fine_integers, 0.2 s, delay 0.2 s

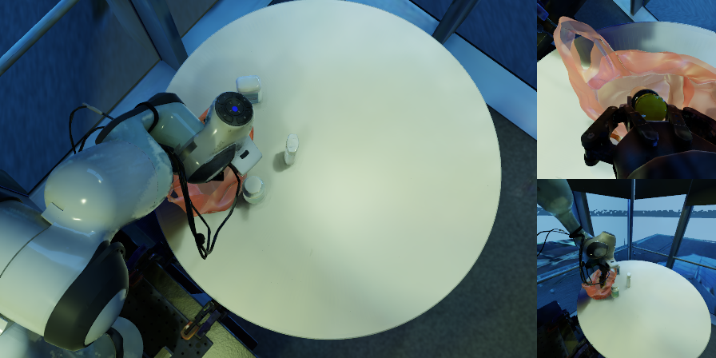R 482 109 65, -14 15 -98, 74 67 -1, 50. Camera 334 -189 1182, 18 15 -97, 65 -76 0
48236,10880,6464,-11941,-26964,-1158,5006

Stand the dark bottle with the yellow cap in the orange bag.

48017,10773,6536,-11938,-26950,-1150,6850
